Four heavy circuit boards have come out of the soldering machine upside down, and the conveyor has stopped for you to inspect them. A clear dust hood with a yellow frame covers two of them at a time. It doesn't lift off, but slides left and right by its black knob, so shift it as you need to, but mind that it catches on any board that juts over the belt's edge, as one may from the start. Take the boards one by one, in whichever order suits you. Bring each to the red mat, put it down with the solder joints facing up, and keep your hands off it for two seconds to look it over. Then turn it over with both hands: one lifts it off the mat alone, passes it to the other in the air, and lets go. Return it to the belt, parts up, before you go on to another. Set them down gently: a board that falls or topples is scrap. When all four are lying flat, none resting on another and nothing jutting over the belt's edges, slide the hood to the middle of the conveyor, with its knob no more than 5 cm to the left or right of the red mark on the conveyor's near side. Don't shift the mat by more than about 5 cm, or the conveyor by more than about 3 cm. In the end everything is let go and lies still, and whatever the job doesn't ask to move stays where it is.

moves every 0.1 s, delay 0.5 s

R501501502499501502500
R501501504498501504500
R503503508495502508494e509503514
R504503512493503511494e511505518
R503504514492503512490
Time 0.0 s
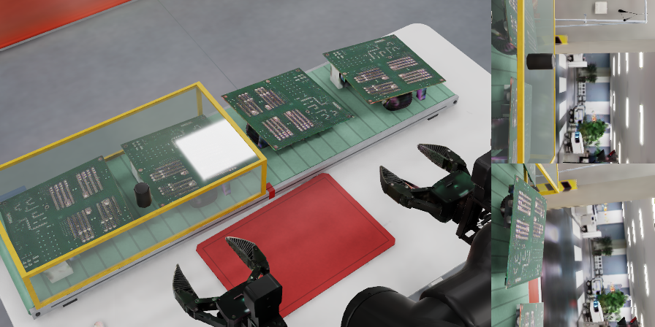C549 R567744468440506580580507560094e660725351 L479748420444500583583502556094e559726295

R503504515491505515493
R506505517490505516491e497506513
R506506517490505516493e503506518
R505505517491505515491
R503506516490504516493
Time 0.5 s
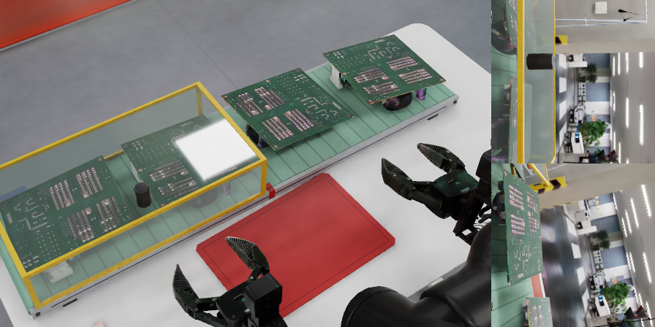C549 R569746472442506581580524555090e662726355 L479748420444500583583502556094e559726295

R505505518490505516490e498505514
R506504518490505516493e502505518
R503504516490504515490
R504505516490505516493
R505504517490505516491e497504514
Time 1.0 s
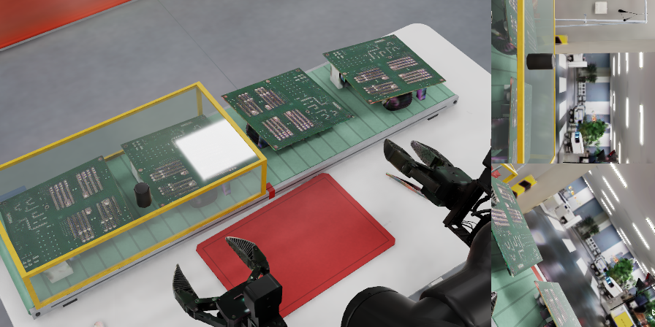C549 R571748480448505585572556541077e659728359 L479748420444500583583502556094e559726295

R506505518490505516493e502503518
R504504517491504515491
R503505516491504516493
R506505517490505516491e497503514
R506505518490506516493e501502518
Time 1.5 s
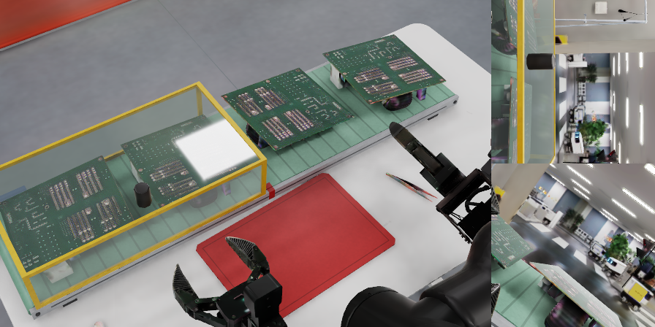C549 R574751489454507589554582521065e655730364 L479748420444500583583502556094e559726295

R503504518491505514491
R500505518492503513493
R502503513495502508500
R502503511497502505500e507500518
R499505510497502504500e510500522
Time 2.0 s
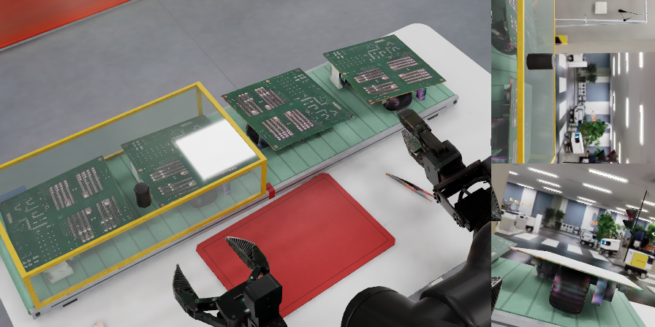C549 R577754498460511591527596500053e654732371 L479748420444500583583502556094e559726295

R496503509499500502500
R495502507499500503500
R499503506
R499502506e508498517
R498503507e510497521
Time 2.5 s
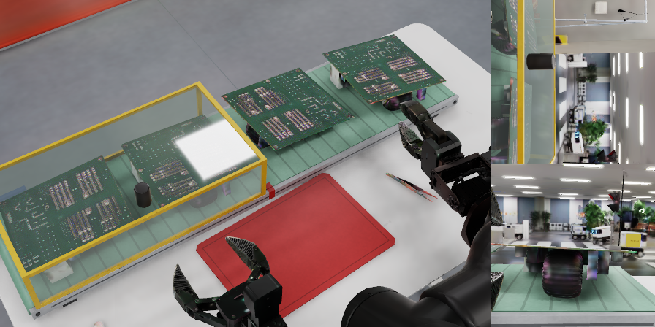C549 R579756505463515592510599488046e654733377 L479748420444500583583502556094e559726295

R495502507500499500500
R496502504
R500501502
Re503499506
Re503499506
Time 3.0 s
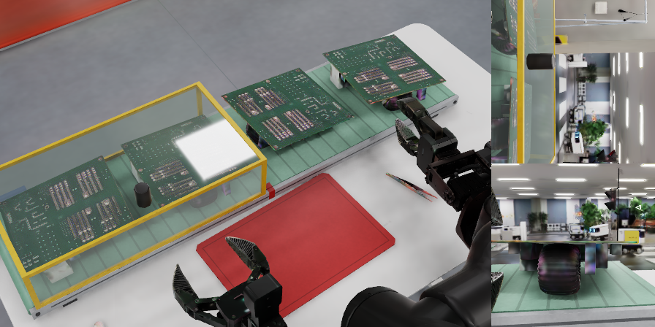C549 R578758508463515592506599486046e655732384 L479748420444500583583502556094e559726295

hold
hold
hold
hold
hold
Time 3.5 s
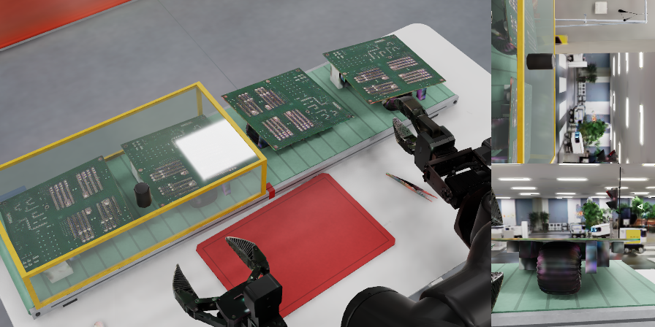C549 R577759509463515592506599486046e657732388 L479748420444500583583502556094e559726295

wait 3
R501500504
R503500507
R501501516 Le481499489
R498503524 Le475499486
R493503529e490497529 L503500501
R489503531e487496532
R486503531 Le474497489
R486503530 Le466497486
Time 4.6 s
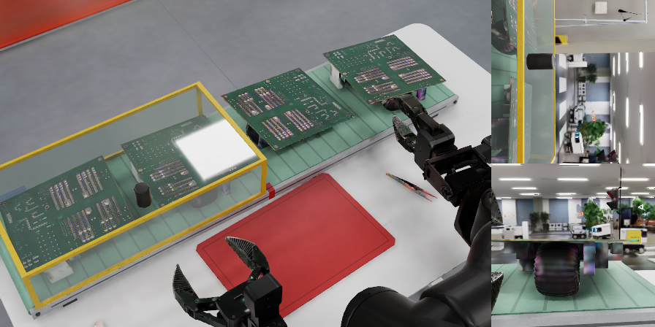C549 R577759512462515591506599486046e656732390 L479748420444500583583502556094e558726295

R488504525 L502501502
R490503522
R494502512 Le472496491
R496500507 Le467495490
R496502505e500496511
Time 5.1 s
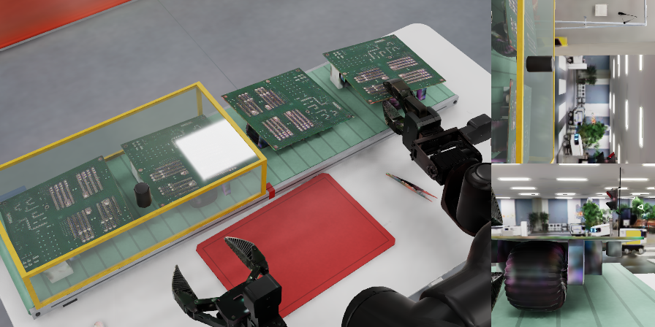C549 R573761526463515592506599486046e650730402 L479747419444500583583502556094e550725290

R496501503500500500460e501496509
R498499501500500499460 L499501499
R498500499500500500464 L499501499
R499499500500500501476
R499499500500500501476
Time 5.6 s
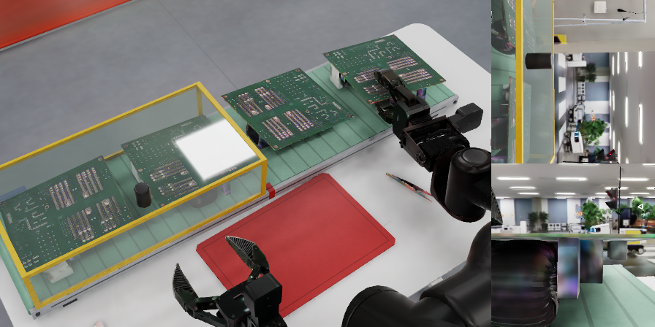C549 R570762534463515592506599486046e645728409 L479747420445500583583502555094e542724288

R499499500500500500476
R499495500
R499492500
R499489499 Le486497497
R500486500 Le484497496
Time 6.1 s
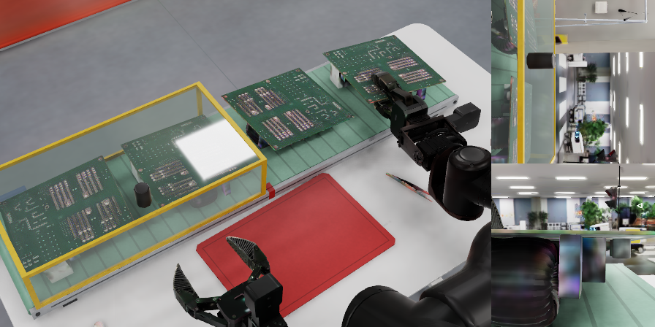C549 R569763535463515592506599486024e645728411 L479748420444500583583502556094e540724287

R500484501
R499482502503500501490
R499482503504500501490e507497506
R499481503504499501490e508496507
R498478503504499501490
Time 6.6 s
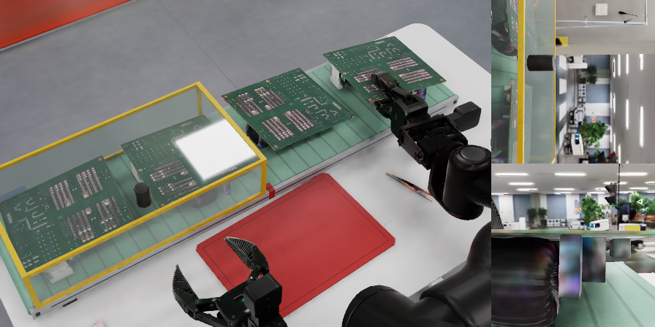C549 R569762534463518591506598484024e646728411 L479748420444500583583502556094e538724287

R497478503503500501490 Le491498498
R499484503503500501490 Le492498498
R500486504504500501490
R499486504504500501490
R499486504503500501490
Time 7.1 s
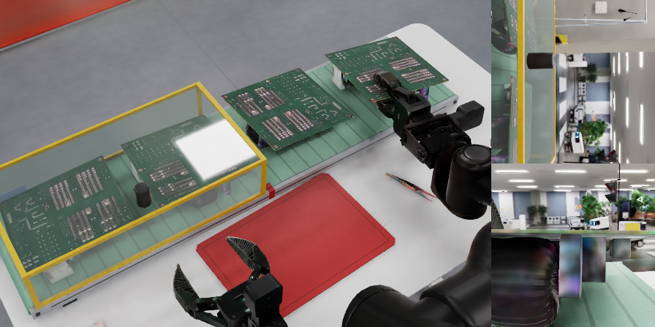C549 R570761533463518591507598483024e648727412 L479748420444500583583502556094e536723286

R499486504503500501490
R499488504
R500492503
R500495501
R500497500
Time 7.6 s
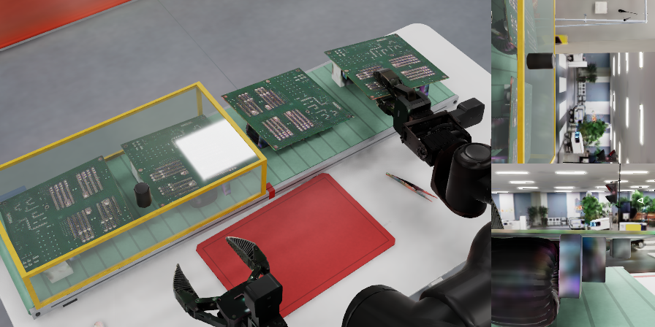C549 R570759533463518591507598483024e649727412 L479748420444500583583502556094e535723286

hold
hold
hold
R504501494500499500490 L501500498499501502500
R508501488500497500490 L502500497499502505500
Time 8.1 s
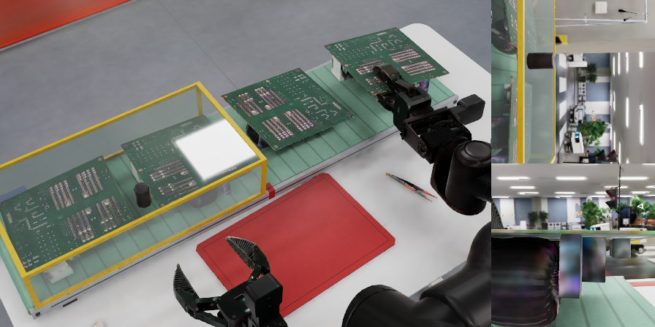C549 R570756534463516592506599486024e649727412 L479748420444500583583502556094e534723286

R514502478500496500490 L503501495497504508494
R519502471499495500490 L504503493496505510494
R517503473499495500490 L503502493497504510494
R518503473499495500490 L504504493496504510491
R519501470500494500490 L504503493496505511494
R521502469500494500490 L504503492496506511500
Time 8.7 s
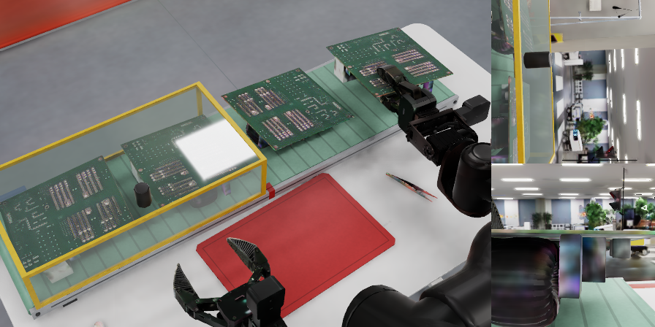C549 R572755531461515591506599487024e654727410 L480747419446498584584507554093e533722285

R520503469499495500490e530492476 L504503492496506511493
R520503468499496500490e527492474 L504502492496505512494
R520502468500497500490 L504503492496505512495
R521503468 L503503492496505511492
R519503467 L503503492495505511493
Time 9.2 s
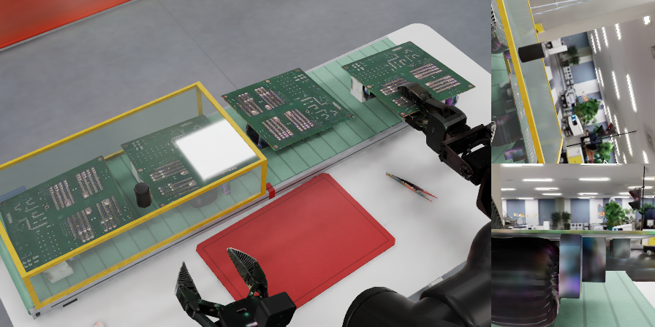C549 R581755516452515586508599487024e671725401 L483748416455494589585526545083e529719282

R519504467 L504502492496505512495
R519503467 L504501492496505512493
R519504467 L503503493496505511494
R518504467 L503501493496505511500
R518504467499499500490 L504502492496505512492
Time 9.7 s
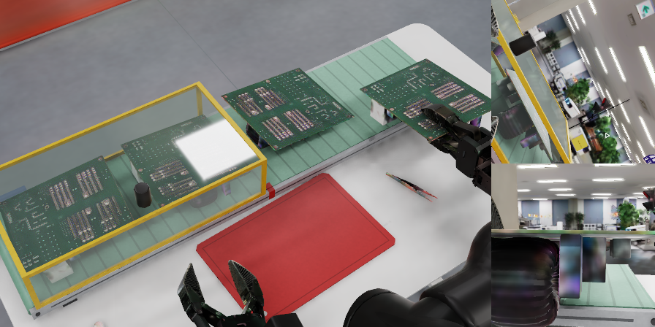C549 R591756501447515584509599488024e684719390 L485749413466491594581547534074e523715279

R518504466 L504501492496505513494
R516505468e510485473 L503502492496505511495
R503506467499496500490e507488479 L504502491496506512493
R493505466499493500490 L506501491496507515494
R492503475499494500490 L502501493497504511495
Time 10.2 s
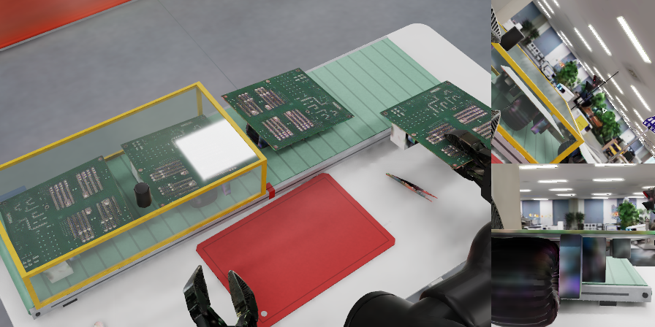C549 R599757484447515583509599488024e693713379 L488749409477492597572566523065e518711277

R484504479499493500490 L502501494497503509492
R475504478499490500490 L505501494496505511494
R470504476499488501490 L504500493496505511500
R472505478499489500490 L503500493497505511493
R472505479499489500490 L504500493497505512494
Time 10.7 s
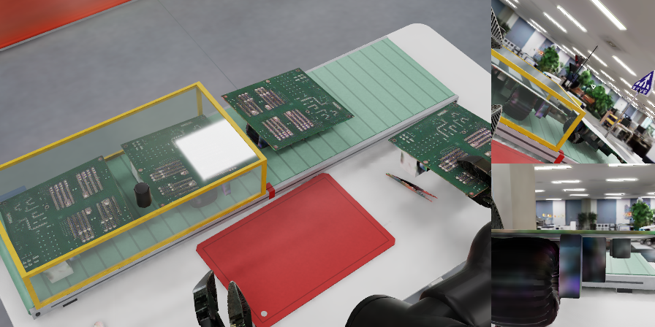C549 R601758469441515580509599489024e698706371 L491750405489494599556582511055e513706274

R470506477499488500490 L504500493496505512495
R471507478499489499490e494507505 L505500493496505512492
R471507478499489499490e493508505 L505501493496505512493e499491495
R472505478499489500490 L504501493496505511495
R471505478499489500490 L503500494497505511494
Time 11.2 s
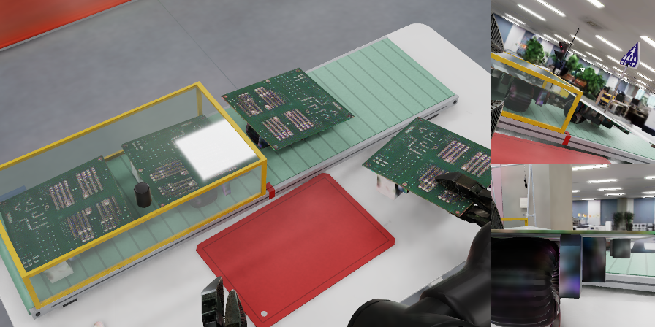C549 R588758458428515567511599490024e699706374 L493751402499500600540592501046e510701272

R471506478499489500490 L503500494497505511495
R471506478498489500490 L504500494497504510500
R471506478498489500490 L503499496498503507500
R470505478499489500490 L502499497499502504500
R470504479499489500490 L501500498499502504500
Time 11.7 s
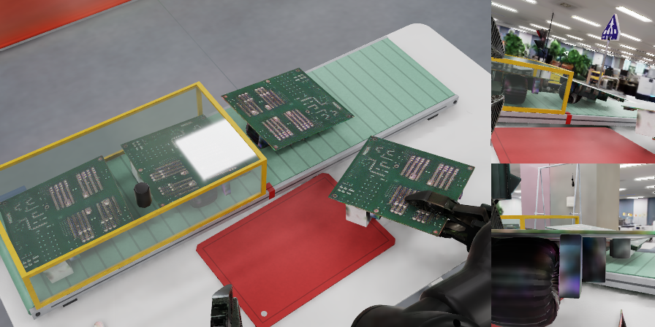C549 R572760447415515551513599494024e696710379 L496752398508507599519598491037e508695269

R469504478498489500490 L501500499499501503500
R469504478498489500490
R469503478498489500490
R470505479499489501490
R469507479499489501490e475516507
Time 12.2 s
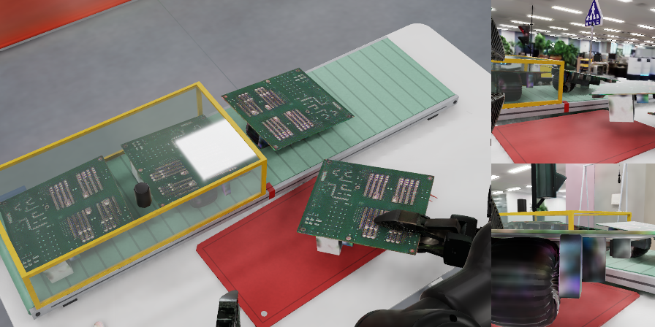C549 R557761436406515532515599497024e691715386 L497752396513512598505599487033e507692268

R478506485498493500490e481512502
R486509493498497500490
R489515496
R491516494
R494513494497499501490
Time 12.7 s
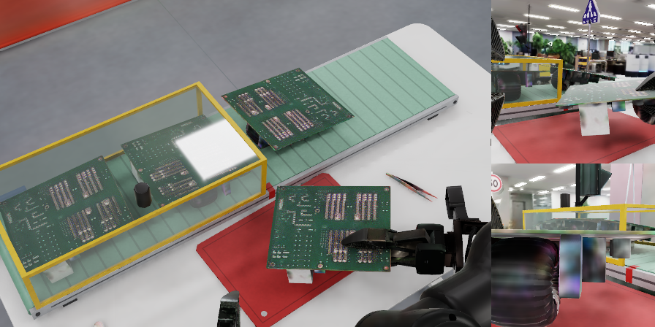C549 R542764425402516511516599500024e682720392 L497752396513513598503599487033e507691268

R497509497
R498505498
R498504497498501501519
R499503497498501500519
R500504496497500499517
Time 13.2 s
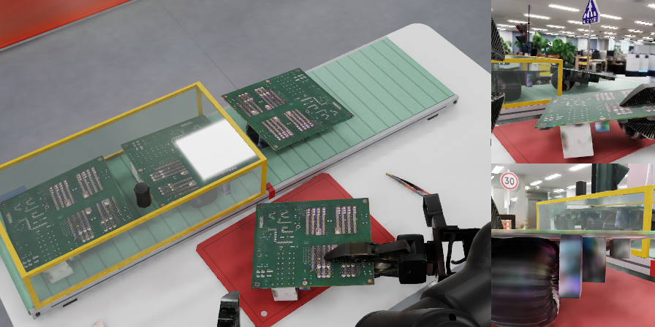C549 R536770422402516506516599501024e675725393 L497752396513513598503599486033e507691268

R502508496497500498507
R502510496497500498500
R502510495497500498500
R502508496
R501505496
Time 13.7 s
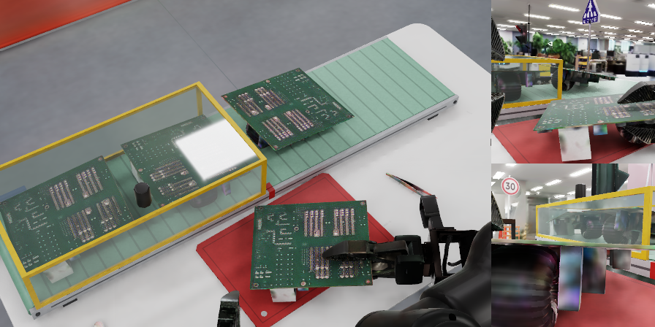C549 R535769422401513506513599502038e673725394 L497752396513513598503599486033e507691268

R507503496 L505502501501501499500
R513500496 L510505502501503498500
R524497496 L520510503502505497500
R532494496 L527513504503506496500
R528496496 L523511503502505496500
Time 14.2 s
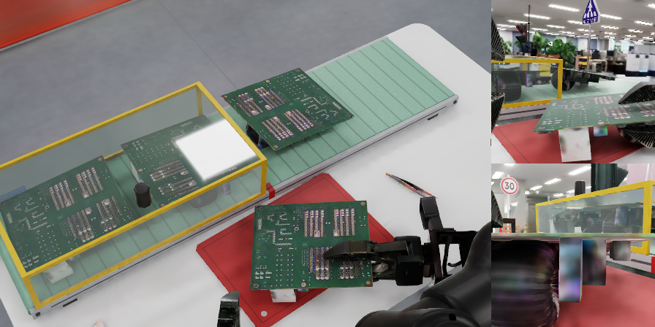C549 R535771422401514506514599500042e674725394 L497752396513513598503599486033e507692268

R527495496 L523512505502505496500
R531492495501500500500 L528515507503506496500
R533494495 L531517507503507495500
R529490496504498501500 L529518509503506496500
R528486498508495502500 L527519511502504497500
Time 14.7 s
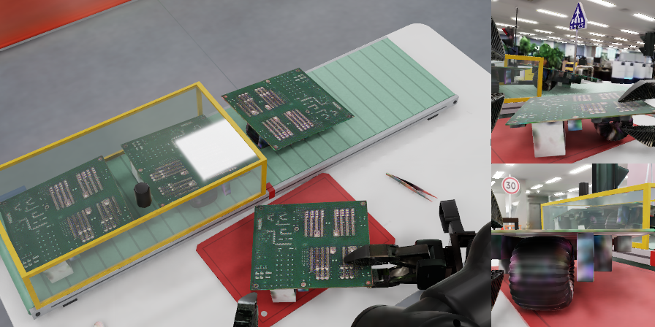C549 R545770420401515505515599499042e682720393 L506756397520509598506599489033e506696271

R517490500506497501500 L518512508501502497500
R509488502509495501507 L509507506
R508480502514491502507 L507508506
R509476507517490502509 L506506504
R507476506517490503506e507486514 L501502501
